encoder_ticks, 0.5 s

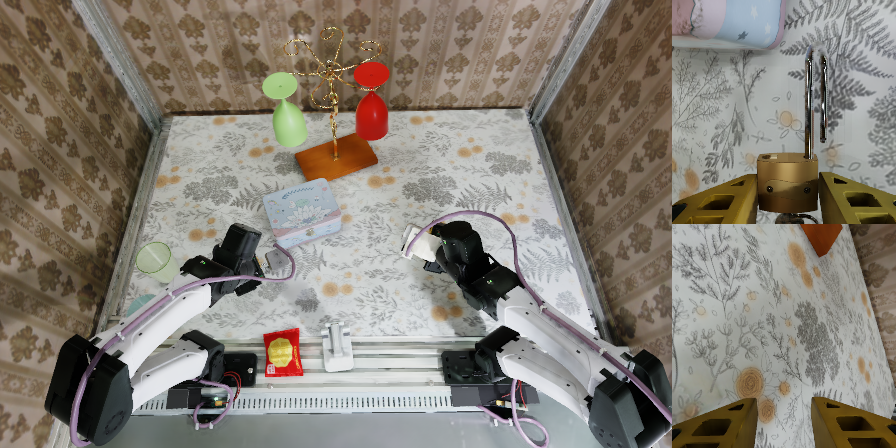R joints 30 50 24 -10 13 -50, 266 -188 122, 79 21 -58, 62 -35 70, 25. L joints -30 58 29 -32 -11 44, 227 224 61, 51 -4 -86, -80 -39 -45, 28. Camera -165 6 938, 49 2 -87, -1 -100 -3
2386,2620,2323,1933,2195,1474,25,1704,2710,2381,1683,1917,2549,28

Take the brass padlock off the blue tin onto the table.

2386,2620,2323,1933,2195,1474,26,2022,2779,2424,1493,2199,2850,0
